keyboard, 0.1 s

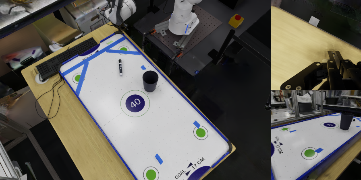R -139 1166 1084, -1 100 3, 90 2 -44, 8. Camera 1188, -2 89 45, 100 2 0

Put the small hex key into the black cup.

> r2 x8
